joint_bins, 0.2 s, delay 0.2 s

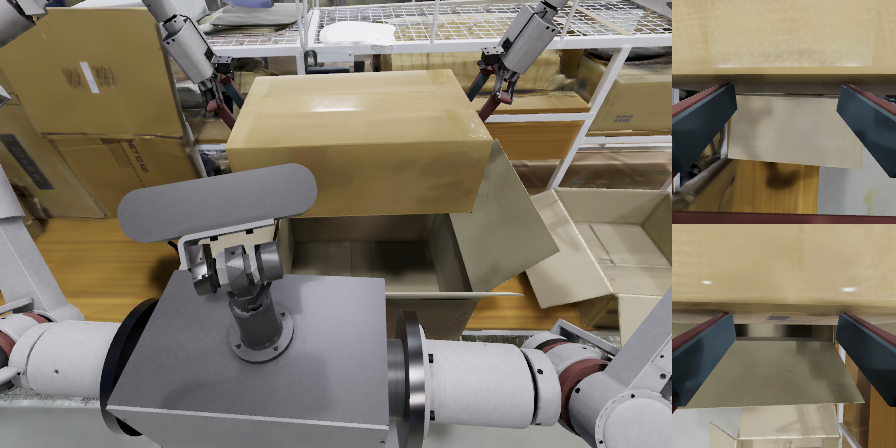R joints 46 60 -28 -54 142 98 -70, 571 -324 636, 8 37 -93, 99 7 11, 74. L joints -52 67 11 -76 -140 90 29, 539 160 635, 12 -34 -93, -99 -7 -10, 73. Torso joints 631. Base. Head 18 45. Camera -123 -105 981, 71 8 -70, 8 -100 -3

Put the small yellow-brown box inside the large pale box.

128 128 128 128 128 128 128 238 128 128 128 128 128 128 128 238 128 127 120 127 128 128
